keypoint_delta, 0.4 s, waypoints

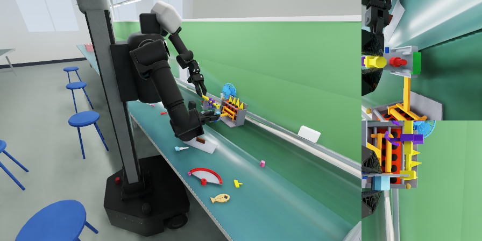R 245 534 970, 92 0 40, 40 -1 -92, 25. L 165 475 1156, 29 71 -64, 91 0 41, 18. Camera 647, 0 51 86, 100 0 0

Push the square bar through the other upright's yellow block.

R500500500505500489495500511 L502500494486500495513500507
